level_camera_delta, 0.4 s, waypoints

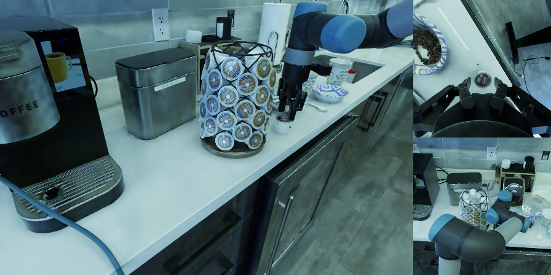R 259 335 678, -2 100 -2, 14 -2 -99, 60. Camera 402, 1 54 84, 100 -2 0

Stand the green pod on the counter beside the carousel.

R482427511470487543499
